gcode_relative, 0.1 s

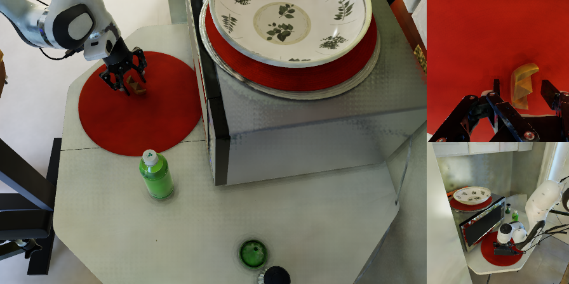R 574 103 22, 27 -21 -94, 75 65 7, 59. Camera 778 -551 917, 2 45 -89, 100 -5 0

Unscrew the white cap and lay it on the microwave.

G91 G1 X-0.9 Y-0.1 Z2.3 A0.0 B0.0 C0.0 S58.3
